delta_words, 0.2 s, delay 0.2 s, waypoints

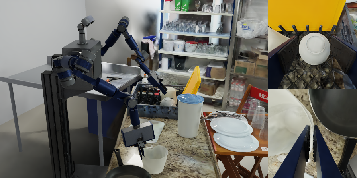R 42 817 1242, 17 98 4, -95 17 -26, 4. L 236 749 2007, 67 74 -11, -16 0 -99, 55. Camera 918, 0 34 94, 100 0 0

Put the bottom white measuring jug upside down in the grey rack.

R right 4 up 22 away 14 tipaway 0 close 4 L right 0 tipaway 0 close 1
